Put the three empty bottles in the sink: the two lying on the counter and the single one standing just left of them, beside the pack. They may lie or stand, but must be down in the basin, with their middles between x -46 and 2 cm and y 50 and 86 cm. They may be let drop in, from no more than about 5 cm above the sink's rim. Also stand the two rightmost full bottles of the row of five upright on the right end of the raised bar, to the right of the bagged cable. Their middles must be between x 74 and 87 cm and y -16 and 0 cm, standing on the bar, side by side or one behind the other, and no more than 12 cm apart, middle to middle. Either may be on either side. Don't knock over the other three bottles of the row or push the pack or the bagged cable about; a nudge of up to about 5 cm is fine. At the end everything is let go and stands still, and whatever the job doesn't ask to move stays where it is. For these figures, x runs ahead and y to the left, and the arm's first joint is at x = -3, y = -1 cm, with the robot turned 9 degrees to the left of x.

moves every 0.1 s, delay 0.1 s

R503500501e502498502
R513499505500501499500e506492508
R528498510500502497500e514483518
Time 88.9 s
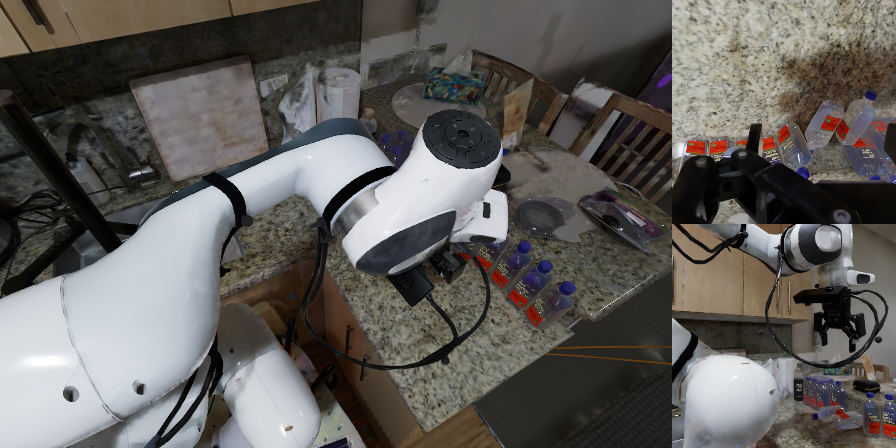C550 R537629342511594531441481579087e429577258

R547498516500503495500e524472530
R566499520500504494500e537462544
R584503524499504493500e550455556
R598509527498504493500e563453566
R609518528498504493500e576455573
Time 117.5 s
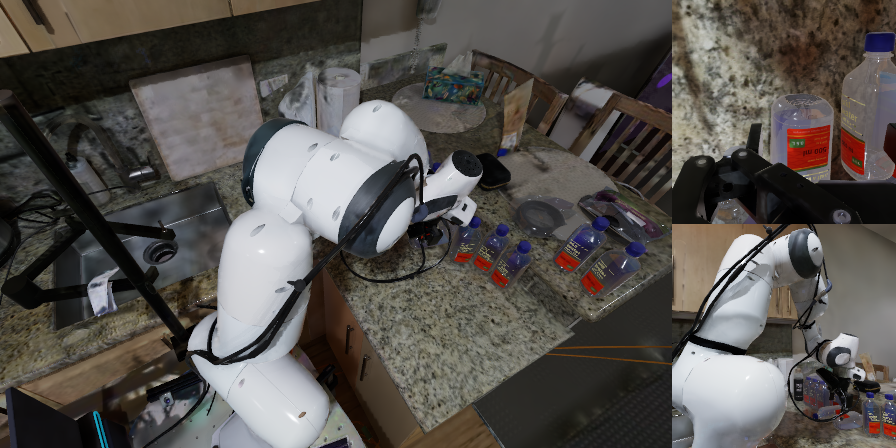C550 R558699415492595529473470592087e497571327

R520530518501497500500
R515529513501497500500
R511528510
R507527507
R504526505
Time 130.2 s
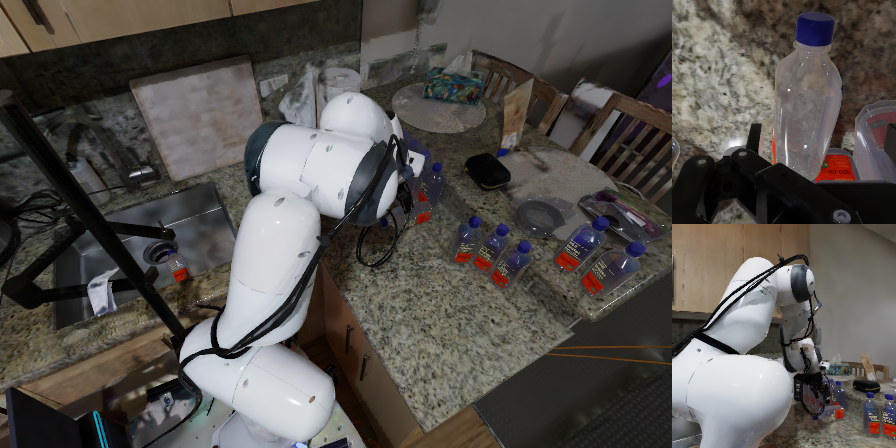C550 R550702441528596509463503593087e493579342

R497494498503503499500
R498494499503502499500
R498493499503502499500
R498494498
R499495498
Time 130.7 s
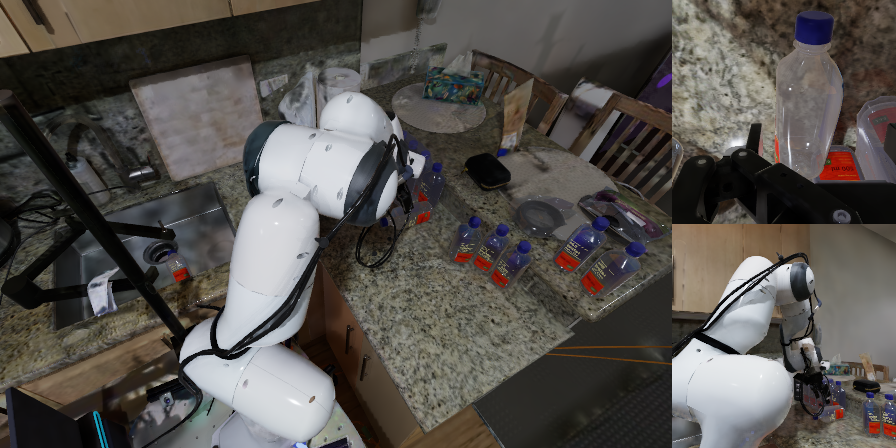C550 R550701441528595510465501594087e493579342

R500497498
hold
hold
R502502501
R501502501
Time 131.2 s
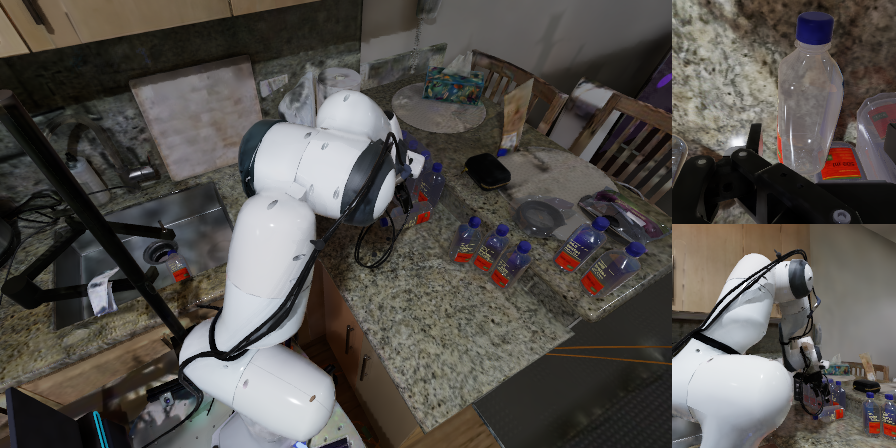C550 R549700440529595510466500594087e492578341

R501501502
R500501502
R500501502
R501501502
R501501502
R501501502
R501501502
R501501502
R501501502
R501501502
R501501502
R501501502
R501501501
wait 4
R503509501
R505519501
R508528502500499500500
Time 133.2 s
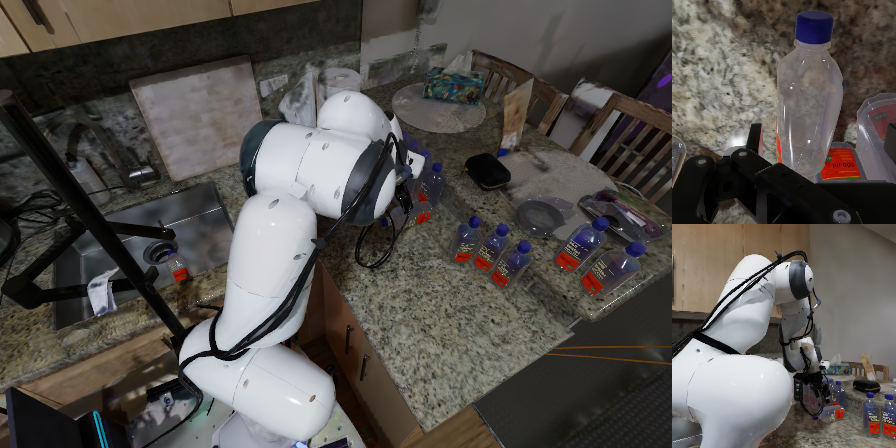C550 R550701440529595510466500594087e493579342

R510533503
R510534504
R510532505500499500500
R508529505
R506527504
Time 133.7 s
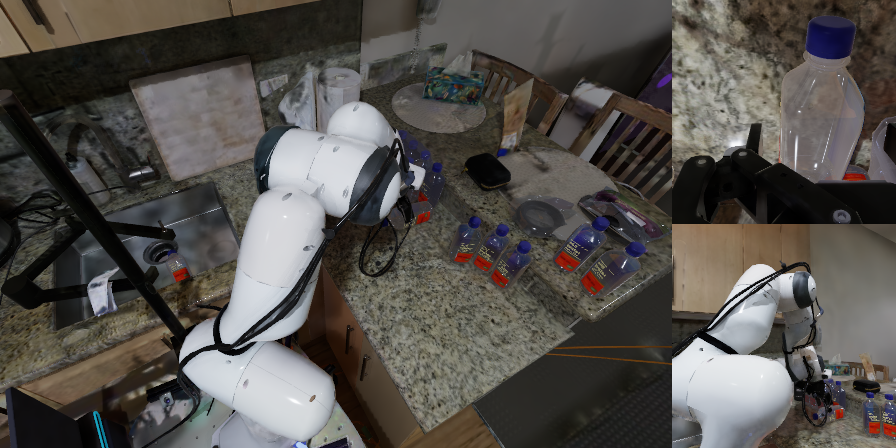C550 R552712440529595510465501594087e496584346

R504524503
R503523503
R503515502
R502508502
R502502502
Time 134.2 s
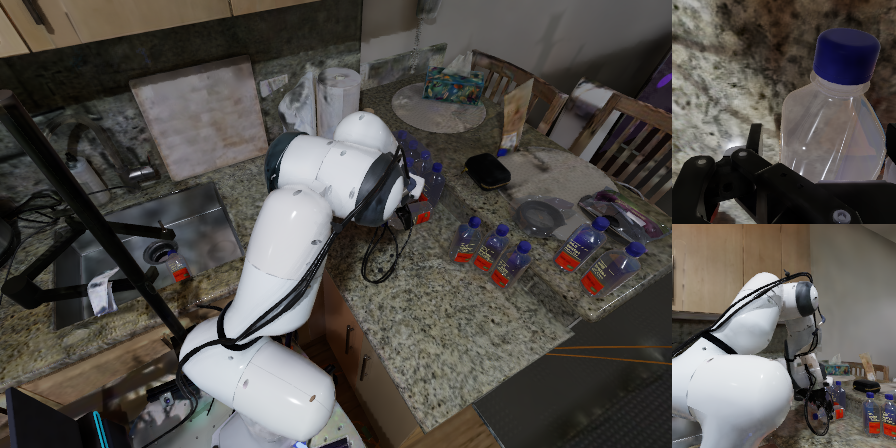C550 R553721441528595510464501593087e498589350

R502499502
R501498501501501499460
R501499501501501499460
R500499500501501500460
R500500500501500500460
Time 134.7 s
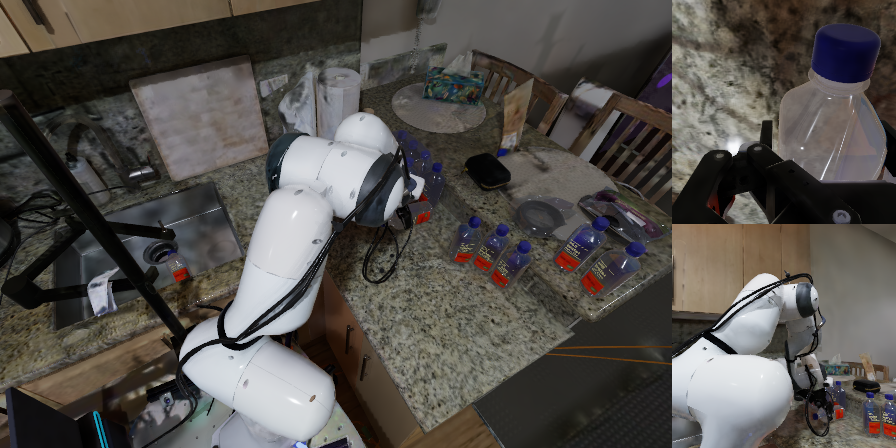C550 R554721442529595511464501593068e498590351

R499500499500500500460
R499500498500500500460
R499500498500500500460
R499500498500500500460
R499500498
